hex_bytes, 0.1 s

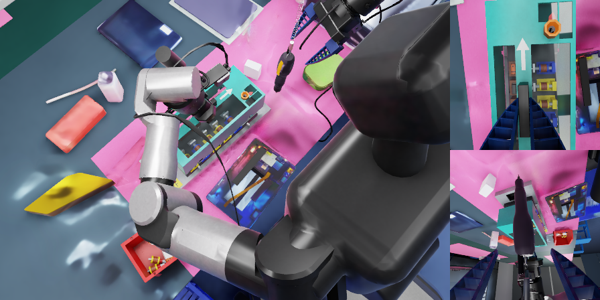R 197 874 583, -59 77 -25, 39 0 -92, 79. L -52 988 467, 25 94 24, 68 0 -73, 14. Camera 1150, 0 94 33, 100 0 0

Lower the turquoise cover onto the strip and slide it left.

8008008008008008003727EF808828800800800FFF
